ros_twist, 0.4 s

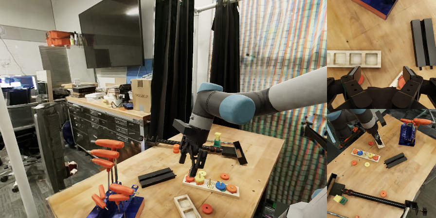R 381 50 125, 13 26 -96, 88 -47 -1, 77. Camera 84 462 465, 68 -69 -24, -71 -70 -2

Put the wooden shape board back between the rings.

twist: {linear: {x: -0.002, y: 0.001, z: -0.004}, angular: {x: 0.00, y: 0.00, z: 0.00}}
gripper: {position: 0.077}
